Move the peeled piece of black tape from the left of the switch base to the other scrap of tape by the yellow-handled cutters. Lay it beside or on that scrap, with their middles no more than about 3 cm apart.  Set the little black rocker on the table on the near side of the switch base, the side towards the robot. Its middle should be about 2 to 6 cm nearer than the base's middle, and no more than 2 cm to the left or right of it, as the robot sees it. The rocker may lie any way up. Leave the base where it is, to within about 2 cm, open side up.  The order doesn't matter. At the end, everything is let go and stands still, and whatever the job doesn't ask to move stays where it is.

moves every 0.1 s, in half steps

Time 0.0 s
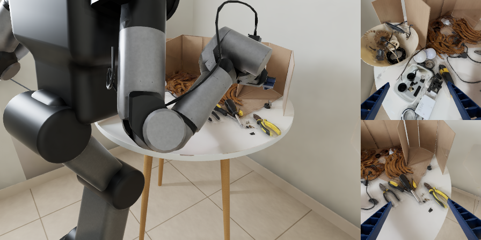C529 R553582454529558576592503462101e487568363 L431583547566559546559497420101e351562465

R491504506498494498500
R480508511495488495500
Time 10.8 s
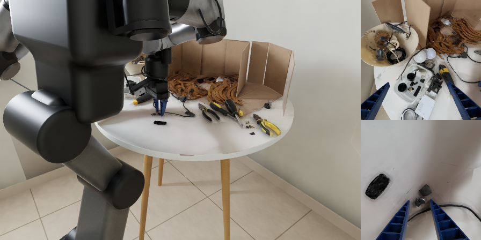C529 R479629496500600500448500585036e518530453 L431583547566559546559497420101e351562465

R500508500
R500508500
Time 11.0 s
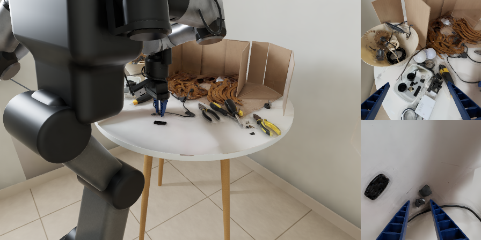C529 R479630496500600500447500585035e518530453 L431583547566559546559497420101e351562465

R500500500
hold
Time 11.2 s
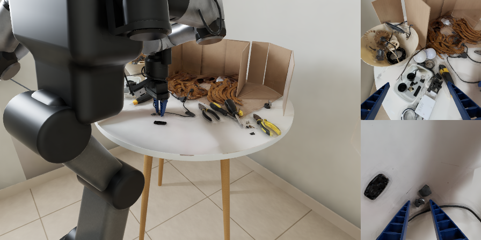C529 R479630496500600500447500585034e518530453 L431583547566559546559497420101e351562465

R500498500
R500496498
hold
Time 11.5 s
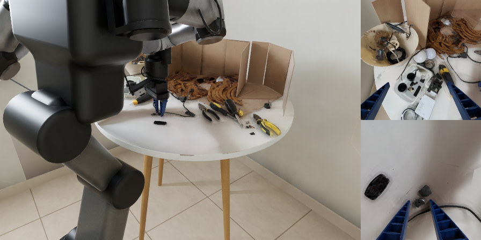C529 R478630496500600500447500585035e518530453 L431583547566559546559497420101e351562465

hold
hold
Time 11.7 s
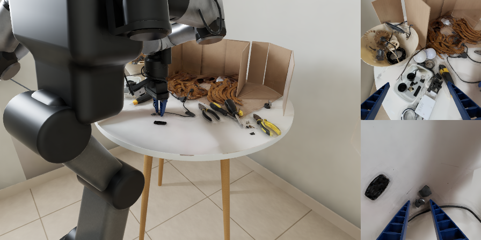C529 R479630496500600500447500585035e518530453 L431583547566559546559497420101e351562465

hold
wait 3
R500500500500500500465
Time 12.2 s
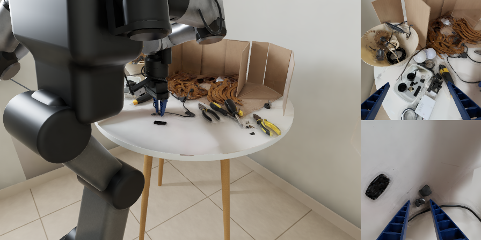C529 R479629496500600500448500585028e518530453 L431583547566559546559497420101e351562465

R500500500500500500465
R500500500500500500480
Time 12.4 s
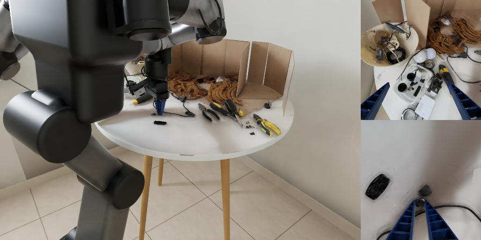C529 R479629496500600500448500585016e518530453 L431583547566559546559497420101e351562465

R500500500500500500485
R500500500500500500485
R500500500500500500485
R500492500
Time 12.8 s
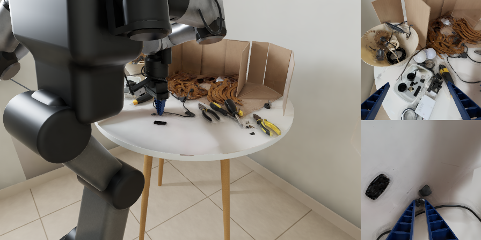C529 R479629496500600499448501585016e518529453 L431583547566559546559497420101e351562465

R500482500
R500470502
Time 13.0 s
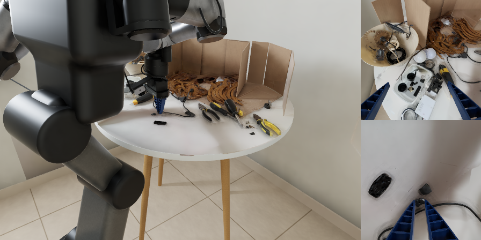C529 R479627496500600499448501585016e519528453 L431583547566559546559497420101e351562465

R500462502
R501476504
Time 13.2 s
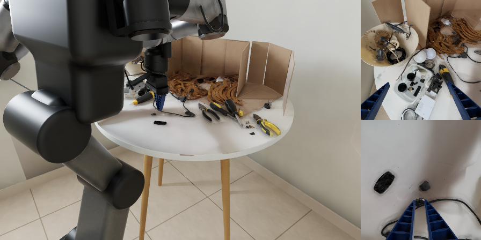C529 R479624496500600499448501585016e520526453 L431583547566559546559497420101e351562465

R500492502
hold
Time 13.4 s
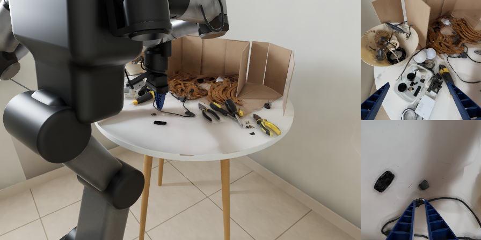C529 R479623496500600500448500585016e520526453 L431583547566559546559497420101e351562465

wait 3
Re500500500
R502500498500504500490e502500500
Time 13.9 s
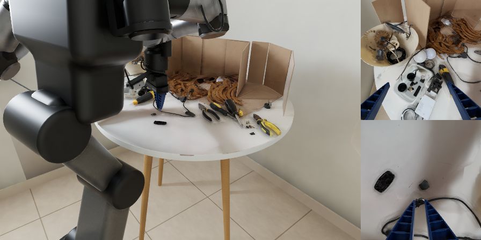C529 R479623496500600500448500586016e520526453 L431583547566559546559497420101e351562465

R501502494500510500490e502500498
R500502490500514498490e504500497
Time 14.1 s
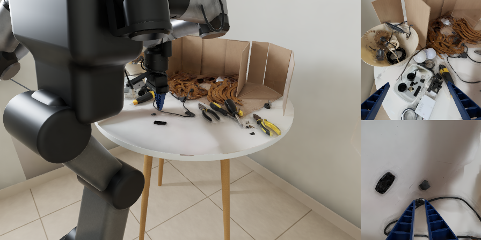C529 R479623495500600500452500588016e520526453 L431583547566559546559497420101e351562465

R500502486500518498490e504500497
R499504482500522500490e506500497
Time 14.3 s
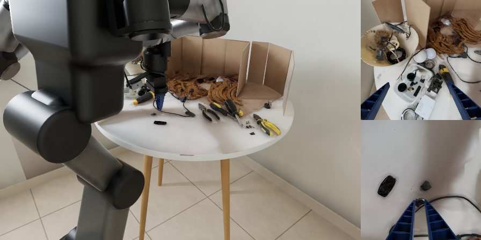C529 R479623494501600500459501591016e521526453 L431583547566559546559497420101e351562465

R499504480500526500490e507500495
R498504478500530498490e505500495
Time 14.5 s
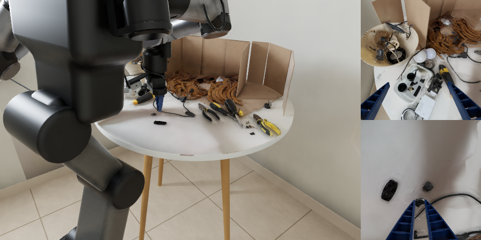C529 R478623492501600500469500595016e521526452 L431583547566559546559497420101e351562465

R498504476500532498490e505500495
R498504472500532498490e509500492
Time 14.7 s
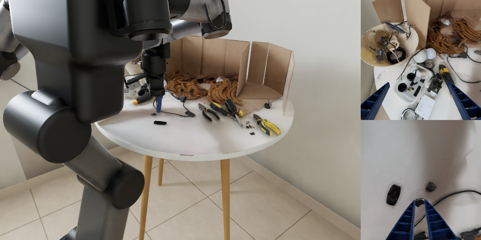C529 R478623490502600500481501598016e522526452 L431583547566559546559497420101e351562465

R497504470502534500490e509500492
R497504468500536500490e511500492
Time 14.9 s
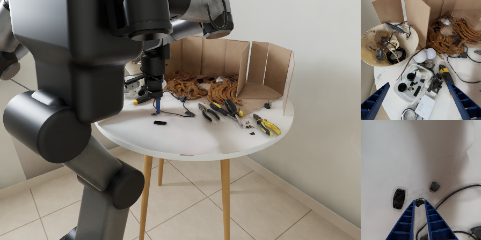C529 R478624487502600500495500600016e523525451 L431583547566559546559497420101e351562465

R497504468500538500490e509502492
R495504470500538500490e507502493
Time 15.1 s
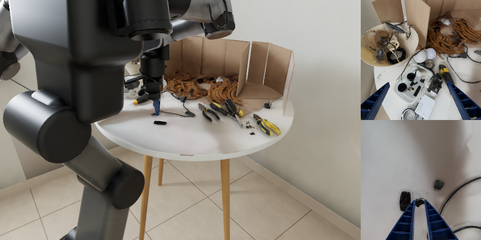C529 R477624484502600500509500600016e524525450 L431583547566559546559497420101e351562465

R495504466500538500490e509500492
R497502466500538500490e509500492
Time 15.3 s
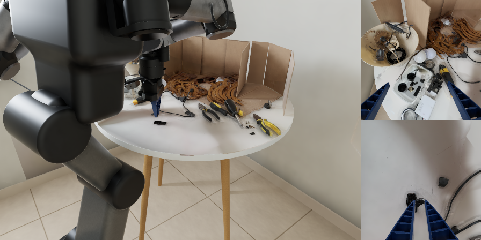C529 R477624481502600500524499597016e524525450 L431583547566559546559497420101e351562465

R495502466500536500490e509500492
R495502468500536500490e509500492
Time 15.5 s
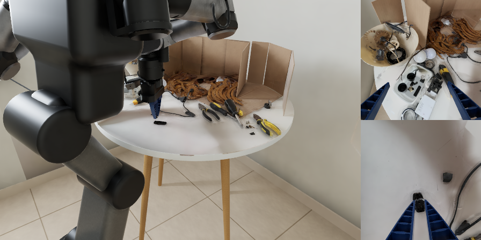C529 R476624478502600500538499593016e525525449 L431583547566559546559497420101e351562465

R495502468500534502490e509500492
R495502470500534502490e509500492
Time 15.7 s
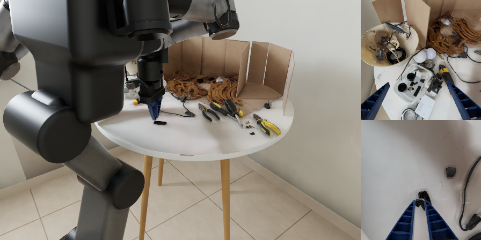C529 R476624475501600501550499587016e526525448 L431583547566559546559497420101e351562465

R494502473500530502490e507500495
R494500475500526502490e505500495
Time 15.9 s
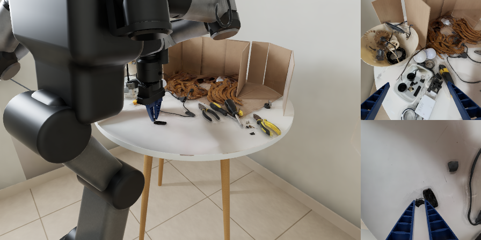C529 R475624472501600501559499581016e527525448 L431583547566559546559497420101e351562465

R496500476498524500490e505500495
R495500481498520500490e503502495
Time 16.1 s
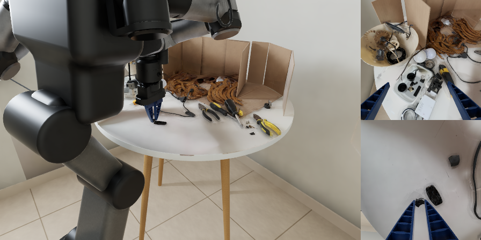C529 R475624470501600500566499576016e527525448 L431583547566559546559497420101e351562465

R495502483500516502490e503502495
R498502486500512502490e503500495
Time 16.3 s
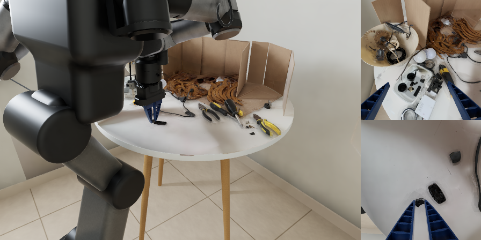C529 R474624469500600500569500572016e527525447 L431583547566559546559497420101e351562465

R499502492498508500490e502500498
Re500502500
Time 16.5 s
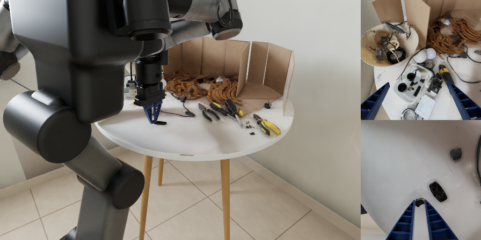C529 R474624468500600500571500571016e528525447 L431583547566559546559497420101e351562465

hold
hold
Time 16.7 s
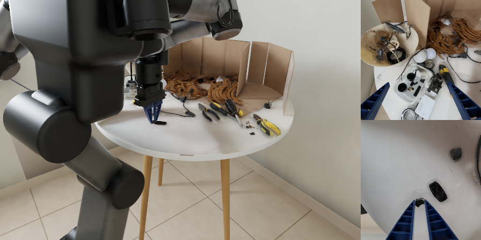C529 R474624468500600500571500570016e527525447 L431583547566559546559497420101e351562465

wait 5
R498504500
R498508500
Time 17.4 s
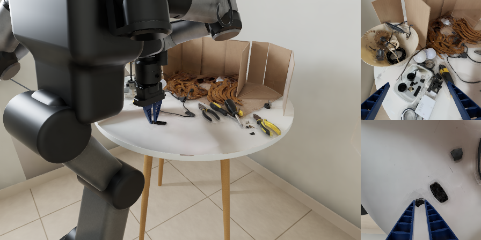C529 R474624468500600500571500570016e527526447 L431583547566559546559497420101e351562465

R498510500
R498510498
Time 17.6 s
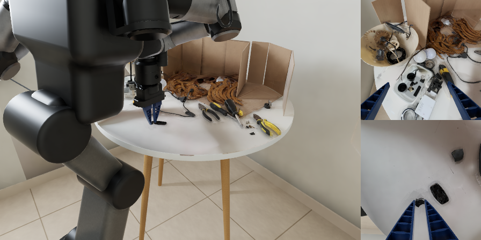C529 R474625469500600500571500570016e527526447 L431583547566559546559497420101e351562465

R498510498
R500510498
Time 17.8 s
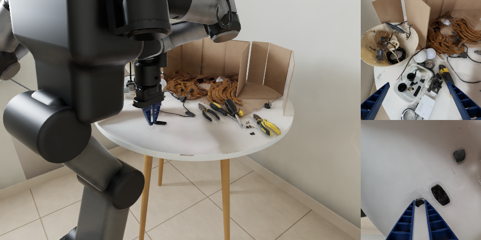C529 R473626469500600500571500570016e526527447 L431583547566559546559497420101e351562465

R500510500
R500512500
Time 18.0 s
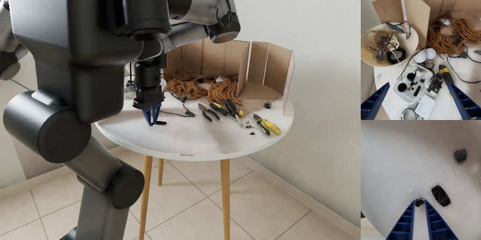C529 R473627469500600500572500570016e526527447 L431583547566559546559497420101e351562465

R500512498
R502512498
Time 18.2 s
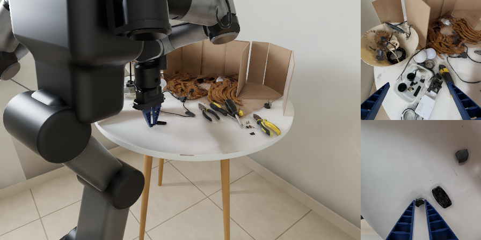C529 R473628469500600500572500570016e526528447 L431583547566559546559497420101e351562465

R502510498
R502510500e501516492
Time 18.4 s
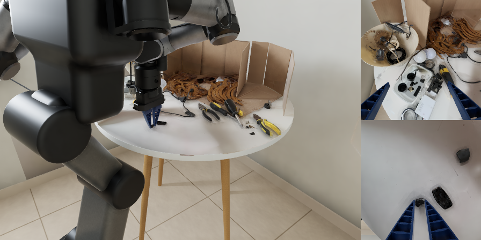C529 R473629468500600500571500570016e526529447 L431583547566559546559497420101e351562465

R500508500e501514492
hold
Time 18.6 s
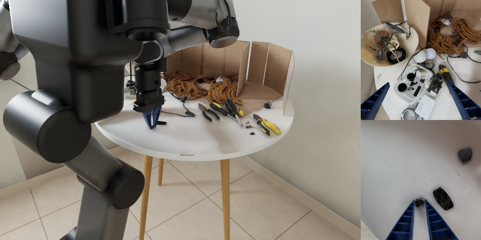C529 R473629468500600499572500570016e526530446 L431583547566559546559497420101e351562465

hold
hold
R500500500502498500514
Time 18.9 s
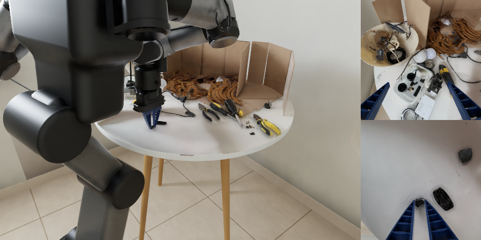C529 R473629469500600500571500570017e526530446 L431583547566559546559497420101e351562465

R500500500502498500512
R500500498500500500509
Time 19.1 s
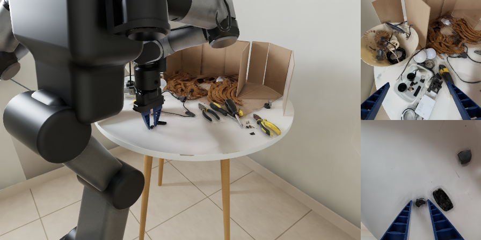C529 R473629469500600500571500570027e526530446 L431583547566559546559497420101e351562465

hold
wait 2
R502492498
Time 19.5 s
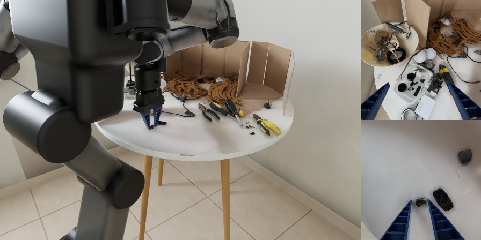C529 R473629468500600500571500570027e526530446 L431583547566559546559497420101e351562465

R502482500
R500468502500500500510
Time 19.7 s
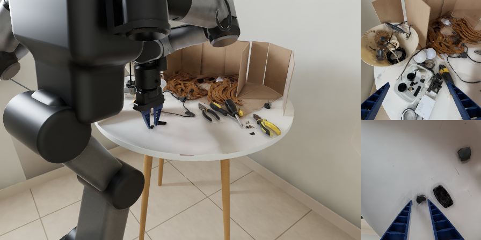C529 R474627468500600499571500570029e527529446 L431583547566559546559497420101e351562465

R499458504500500500510
R499472506502500502506
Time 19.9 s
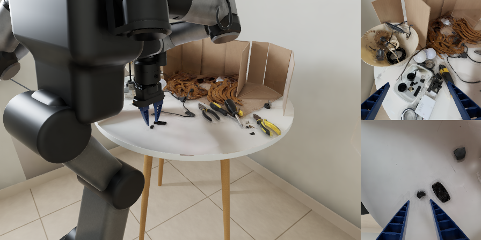C529 R473624468500600499571500570036e527527447 L431583547566559546559497420101e351562465

R499490506
R499498504
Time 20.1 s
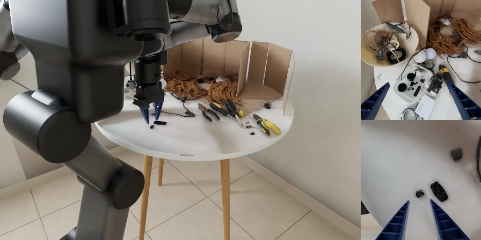C529 R474623468500600500571500570037e528527446 L431583547566559546559497420101e351562465

R498498502
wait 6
R499500504500498500500e498502502
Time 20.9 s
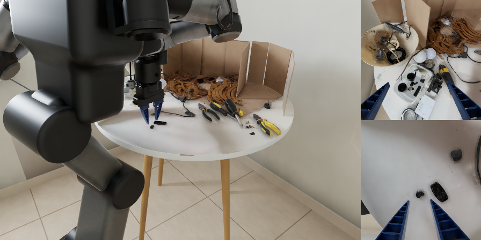C529 R473623468500600500571500570037e528527446 L431583547566559546559497420101e351562465

R494500515500494502500e498504500
R490502528501490506500e498510498
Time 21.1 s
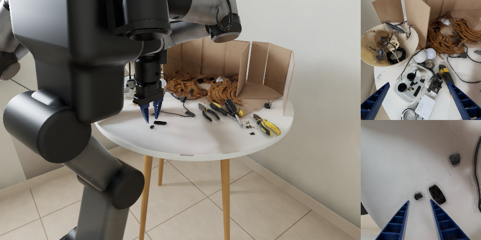C529 R473623471498600501569500573037e528527446 L431583547566559546559497420101e351562465

R486504537504486510500e501516494
R485504547504482514500e501520492
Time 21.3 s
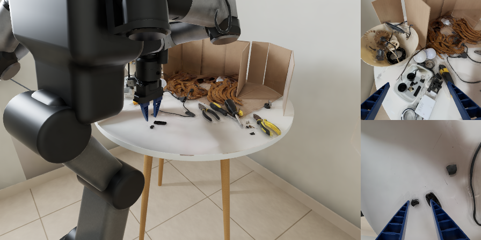C529 R471623475494600502563502577037e528529446 L431583547566559546559497420101e351562465

R486504553506482513500e500522490
R493502558508484513500e500522488
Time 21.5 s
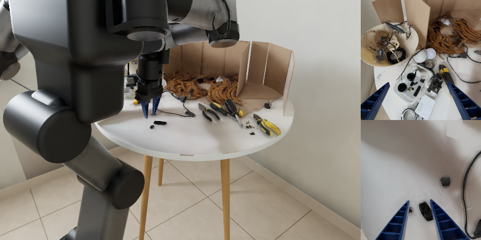C529 R470623481490599504557502582037e528531445 L431583547566559546559497420101e351562465

R495502556508482515500e500522488
R499504555508484513500e500522488
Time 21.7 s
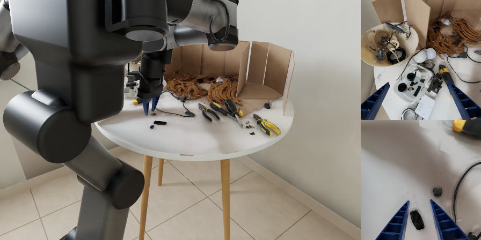C529 R470623487484598507550502586037e528533444 L431583547566559546559497420101e351562465

R506504548508486511500e500520490
R504502540508488509500e498518490
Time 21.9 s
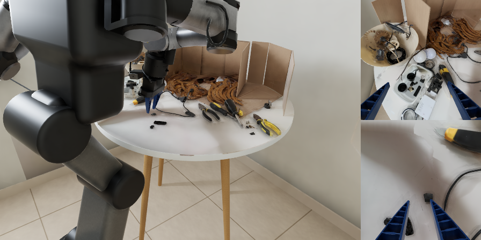C529 R470623492480598509545501589037e528534443 L431583547566559546559497420101e351562465

R505502530505494507500e499514492
R503504518503498504500e499510496
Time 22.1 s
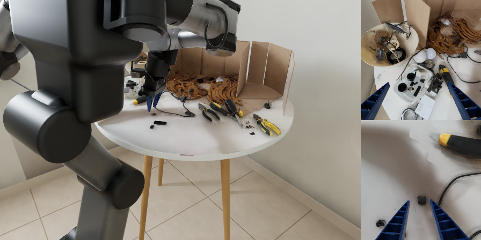C529 R471623495478597511543500590037e528536442 L431583547566559546559497420101e351562465

R501502506e500504498
hold
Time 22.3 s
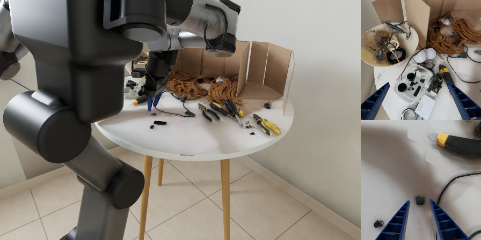C529 R471623495478597511543500590037e528536442 L431583547566559546559497420101e351562465

hold
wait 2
R502506498
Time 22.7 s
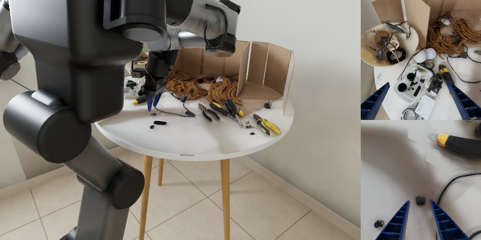C529 R471623495478597511543500590037e528536442 L431583547566559546559497420101e351562465

R504510499
R504510499
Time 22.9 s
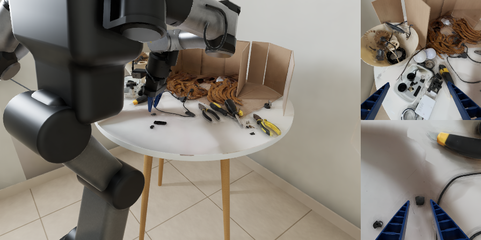C529 R471624495478597511543500590037e528536441 L431583547566559546559497420101e351562465

R504510497
R502510498
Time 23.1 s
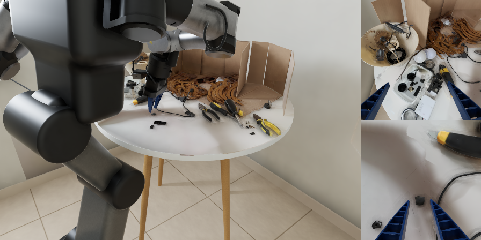C529 R472625495478597511543500590037e528537441 L431583547566559546559497420101e351562465

R502512498
R502512498
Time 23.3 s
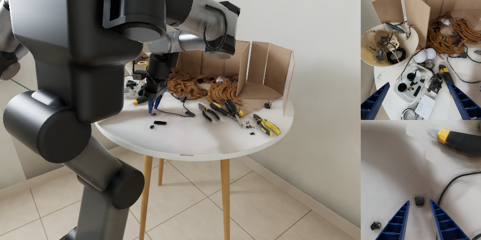C529 R472626495478597511543500590037e527537441 L431583547566559546559497420101e351562465

R502512498
R502512500
